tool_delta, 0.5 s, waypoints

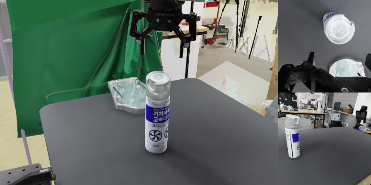R 55 187 593, -1 100 6, -99 -2 16, 88. Camera 442, 0 43 90, 100 0 0

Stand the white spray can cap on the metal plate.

R538504540500484502500
